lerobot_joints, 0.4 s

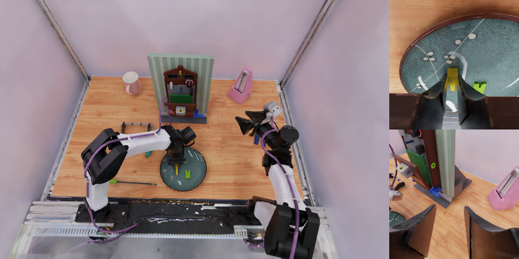R joints -12 60 28 37 -49 4, 335 -248 255, 80 60 4, 60 -80 0, 44. L joints -51 114 77 -47 -5 -54, 214 17 23, 12 -1 -99, 5 -100 2, 14. Camera -120 -49 917, 50 -1 -86, 1 -100 2
{"right_j1.pos": -11.8, "right_j2.pos": 60.1, "right_j3.pos": 28.0, "right_j4.pos": 37.4, "right_j5.pos": -48.8, "right_j6.pos": 4.1, "right_grip.pos": 52, "left_j1.pos": -51.2, "left_j2.pos": 113.9, "left_j3.pos": 76.7, "left_j4.pos": -47.2, "left_j5.pos": -5.3, "left_j6.pos": -53.9, "left_grip.pos": 17}

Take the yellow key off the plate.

{"right_j1.pos": -11.8, "right_j2.pos": 60.1, "right_j3.pos": 28.0, "right_j4.pos": 37.4, "right_j5.pos": -48.8, "right_j6.pos": 4.1, "right_grip.pos": 53, "left_j1.pos": -51.3, "left_j2.pos": 111.8, "left_j3.pos": 81.5, "left_j4.pos": -54.1, "left_j5.pos": -5.3, "left_j6.pos": -53.9, "left_grip.pos": 0}
